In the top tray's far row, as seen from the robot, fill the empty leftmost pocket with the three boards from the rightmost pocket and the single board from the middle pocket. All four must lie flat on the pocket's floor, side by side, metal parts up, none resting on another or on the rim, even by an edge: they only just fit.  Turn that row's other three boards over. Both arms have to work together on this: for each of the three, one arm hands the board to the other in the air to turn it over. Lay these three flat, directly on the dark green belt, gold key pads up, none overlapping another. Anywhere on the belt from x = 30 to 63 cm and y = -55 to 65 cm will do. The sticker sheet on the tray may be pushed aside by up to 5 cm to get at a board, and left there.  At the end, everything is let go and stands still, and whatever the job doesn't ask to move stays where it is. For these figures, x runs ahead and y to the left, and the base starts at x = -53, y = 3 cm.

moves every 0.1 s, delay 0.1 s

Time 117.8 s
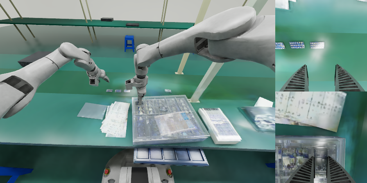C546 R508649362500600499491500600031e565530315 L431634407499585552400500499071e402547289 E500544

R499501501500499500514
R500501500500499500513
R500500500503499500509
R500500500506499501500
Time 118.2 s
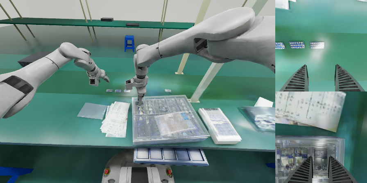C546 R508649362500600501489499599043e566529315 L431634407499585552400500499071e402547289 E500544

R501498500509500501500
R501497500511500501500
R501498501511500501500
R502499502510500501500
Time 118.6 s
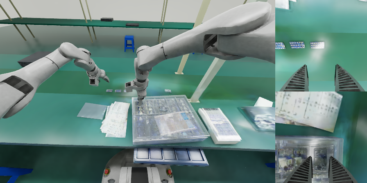C546 R507648363498599516489484598044e571528315 L431634407499585553400500498071e402547289 E500544

R501500508505500500500
R500501514502500500500
R499501517
R498501511
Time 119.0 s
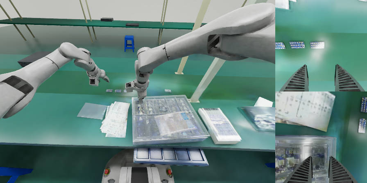C546 R507647368498598521489479597044e572529314 L431634407499585553400500499071e402547289 E500544

R498501506
R498501505
R499498501
R500496500
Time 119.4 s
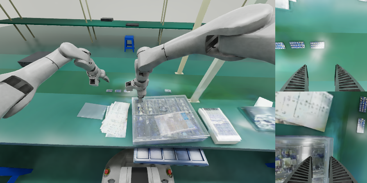C546 R507647369498598521489479597044e572529314 L431634407499585553400500499071e402547289 E500544

R500496500
R500497501
hold
hold
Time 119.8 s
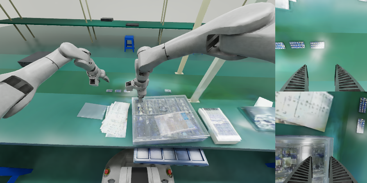C546 R507647369497598521489478597044e572528314 L431634407499585553400500499071e402547289 E500544

hold
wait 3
R500492497498500500500
R500484495497500500500
R502486477488500499500
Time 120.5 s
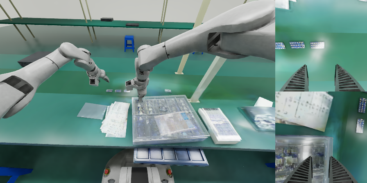C546 R508643366498599517489483598044e571526314 L431634407499585552400500499071e402547289 E500544

R504493460479500498500
R503499460478500498500
R502501465481500498500
R501509479489499498500
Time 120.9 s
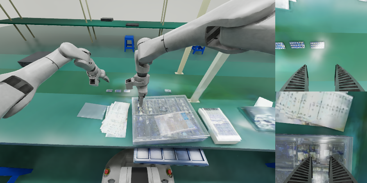C546 R509641351501600490490510599044e569524314 L431634407499585552400500499071e402547289 E500544

R500516492496499499500
R501517497
R501515499
R501511500
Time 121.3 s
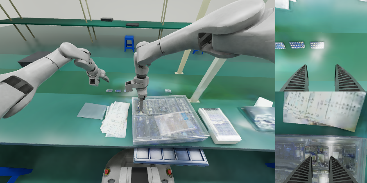C546 R509646349501599487490513599044e566527315 L431634407499585552400500499071e402547289 E500544

R501509500
R501506501
R501505501
R501503499
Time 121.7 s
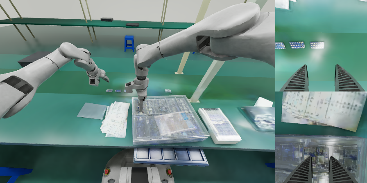C546 R509647348501599487490514599044e566528315 L431634407499585552400500499071e402547289 E500544

R501503496
R502502494
R502501494
R501501496
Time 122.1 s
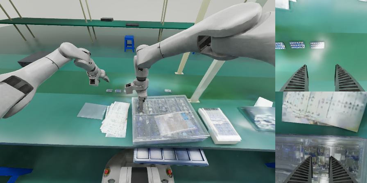C546 R510648347502599487489513599044e567528315 L431634407499585552400500499071e402547289 E500544

R501501498
R500499499
R500496500
R500496501
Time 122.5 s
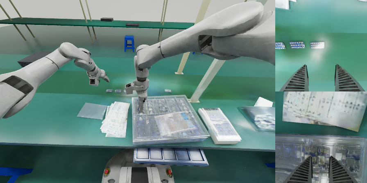C546 R510647347502599487489513599044e567527315 L431634407499585552400500499071e402547289 E500544

hold
hold
hold
hold
hold
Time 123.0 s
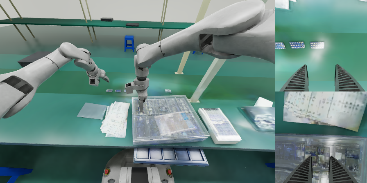C546 R510647347502599487489513599044e567526315 L431634407499585552400500499071e402547289 E500544

hold
R501491500
R503481500
R523483502501505500495
R542490503503509500495
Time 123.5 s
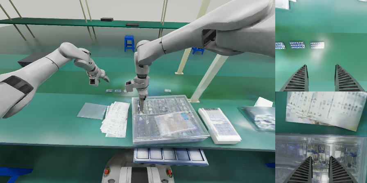C546 R512642347501599487491513599042e572523314 L431634407499585552400500498071e402547289 E500544

R556496505505511500500
R561499504505512499500
R563500504505513499500
R562500503505512500500
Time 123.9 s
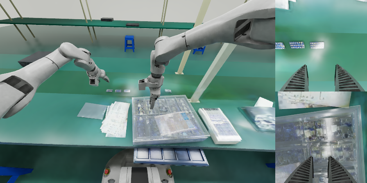C546 R537641349500600495509505600039e591519309 L431634407499585552400500498071e402547289 E500544

R554502502504510500500
R545504502503509500500
R526511501502506500500
R512516500
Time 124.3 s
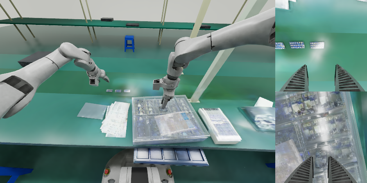C546 R551642351500600500518500598039e602519304 L431634407499585552400500499071e402547289 E500544

R504513497
R502507497
R501504500
R501504500
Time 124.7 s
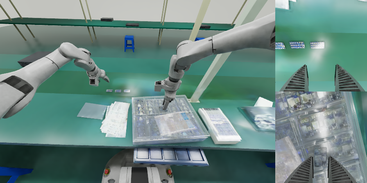C546 R552644350500600499519501598039e604520304 L431634407499585552400500498071e402547289 E500544

R500504500
R500503500
R501502500
hold
hold
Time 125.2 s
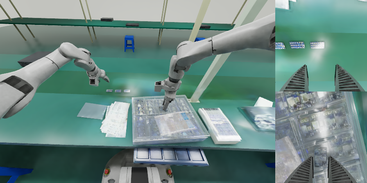C546 R552645350500600499519501598039e604521304 L431634407499585552400500498071e402547289 E500544

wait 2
R500506500
R501512500
R501512499
R501510499500501500500
R500506500
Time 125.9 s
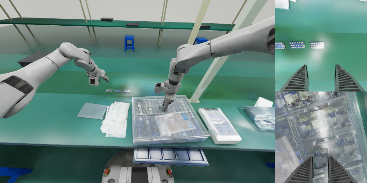C546 R553649350500600500519500598039e604522304 L431634407499585552400500498071e402547289 E500544

R499503499
R499502499
R500502499
R500502499
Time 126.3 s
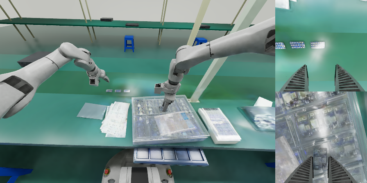C546 R553649350500600500519500598039e604523304 L431634407499585553400500498071e402547289 E500544

R500502499
R500502499
R500502499
R500502499
R500502499
R500502499
R500502499
R500502499
hold
R500502499
R500503499
R500503499
R500503499
R500503499
R500503499
R500503499
R500503499
R499503499
R499503499
R500503499
R500503499
R500503499
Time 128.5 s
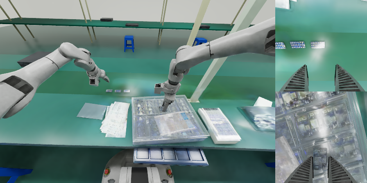C546 R553649350499600500520500598039e604523304 L432634407499585553400500499071e402547289 E500544

R500503499
R501503499
R501503498
R501503499
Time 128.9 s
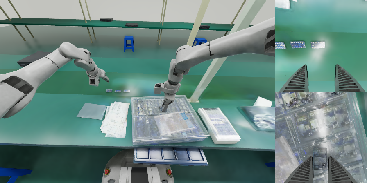C546 R552649351500600500520500598039e604523304 L431634407499585553400500498071e401547289 E500544

R500503499
R500503499
R500503499499500500495
R500503499499500500495
R500503499500500500492
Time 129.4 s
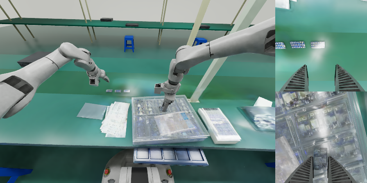C546 R553649350499600499520501598034e604523304 L432634408500585553400500499071e402547289 E500544

R502501499500500499492
R502489500500500499492
R502476501500500499492
R483473504500497499495
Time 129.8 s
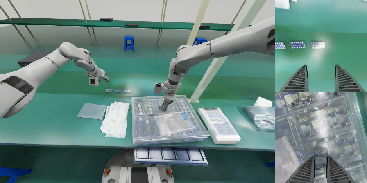C546 R551644350500600500518500598031e601521306 L431634407499585553400500498071e401547289 E500544

R463477507500493500495
R446487509499490500506
R439495511499488500500
R434501511500486500500
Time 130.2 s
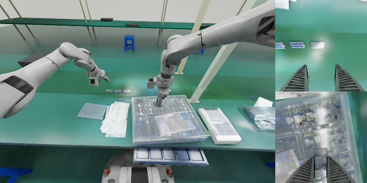C546 R534639354500600499507501600031e591519309 L431634407499585553400500498071e402547289 E500544

R433502509500486500500
R441505508499489500500
R450508506499490500500
R471514502500494500500
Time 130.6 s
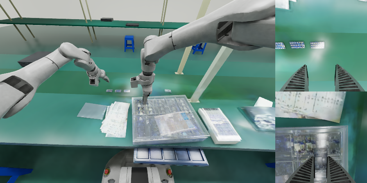C546 R512641358500600499492501600031e574522314 L431634407499585553400500498071e402547289 E500544

R486519499
R496513499
R498505499
hold
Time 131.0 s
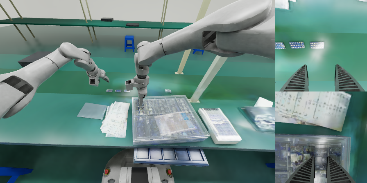C546 R509645357500600499489501599031e568526315 L431634407499585553400500498071e402547289 E500544

hold
R498501502
R498502504
R498506502
R500509499
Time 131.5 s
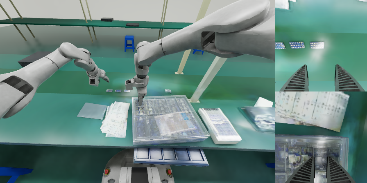C546 R508646358500600500490500599031e568526315 L431634407499585553400500498071e402547289 E500544

R500508499
R500506501
R500504501
R500503500
